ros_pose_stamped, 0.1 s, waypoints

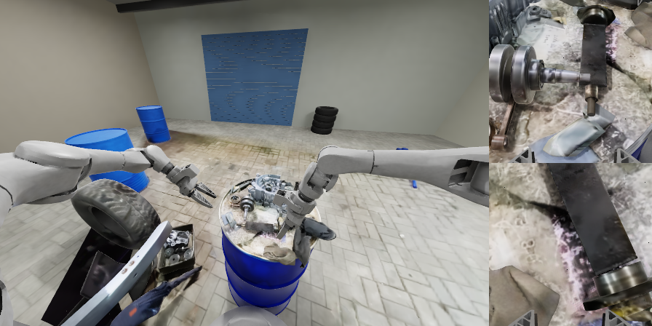R 436 -141 77, 6 21 -98, 86 -51 -5, 44. L 559 187 144, -6 -69 -72, -100 9 0, 55. Base. Camera 52 23 669, 86 0 -51, 0 -100 0
right_pose: {position: {x: 0.4361, y: -0.1412, z: 0.0774}, orientation: {x: -0.865, y: -0.490, z: -0.079, w: 0.076}}
right_gripper: {position: 0.0442}
left_pose: {position: {x: 0.5587, y: 0.1874, z: 0.1440}, orientation: {x: 0.627, y: -0.683, z: 0.253, w: 0.277}}
left_gripper: {position: 0.0547}
base: {forward: 0.0000, left: 0.0000, turn_left: 0.000}

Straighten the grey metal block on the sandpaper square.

right_pose: {position: {x: 0.3893, y: -0.1497, z: 0.0712}, orientation: {x: -0.840, y: -0.538, z: -0.060, w: 0.043}}
right_gripper: {position: 0.0437}
left_pose: {position: {x: 0.5586, y: 0.1878, z: 0.1441}, orientation: {x: 0.627, y: -0.682, z: 0.253, w: 0.277}}
left_gripper: {position: 0.0564}
base: {forward: -0.0001, left: 0.0000, turn_left: 0.000}
